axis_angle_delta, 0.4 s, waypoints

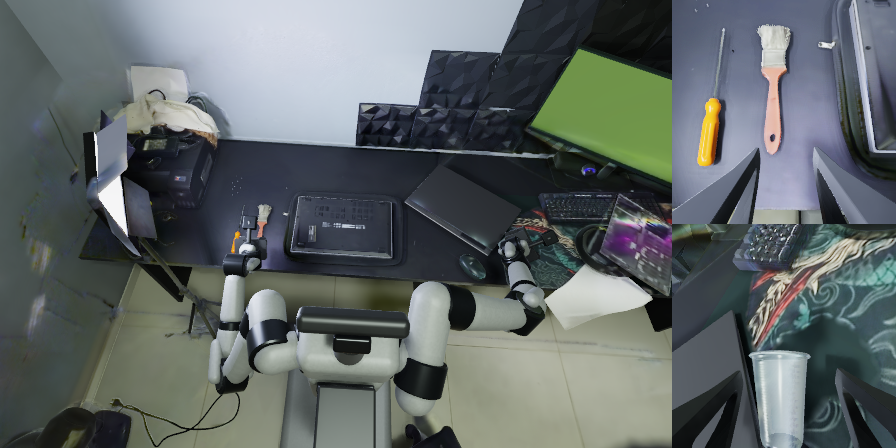R 480 -615 80, 63 -52 -58, -77 -49 -40, 73. L 406 314 97, 70 0 -72, 1 -100 0, 40. Camera -170 23 1191, 52 2 -85, 6 -100 1

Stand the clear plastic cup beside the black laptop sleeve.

right position: 0.3 0.1 0.2; rotation: 0.40 -0.85 0.34 0.8; gripper: 7.4
left position: 0.0 0.0 0.0; rotation: -0.46 0.69 -0.56 0.1; gripper: 4.1
